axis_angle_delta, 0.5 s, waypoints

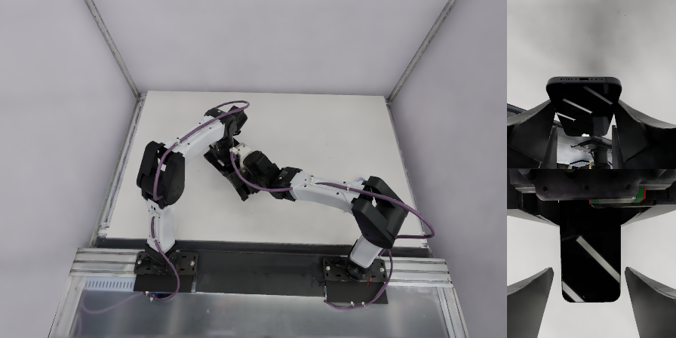R 264 50 101, 52 51 -69, 70 -71 0, 89. L 316 99 87, 2 1 -100, 72 -70 1, 72. Camera -168 14 949, 49 2 -87, 3 -100 0

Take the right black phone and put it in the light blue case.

right position: -3.2 -6.5 1.7; rotation: 0.06 0.44 -0.89 7.5; gripper: 9.0
left position: 1.0 7.4 -0.6; rotation: 0.02 0.09 1.00 9.3; gripper: 5.5
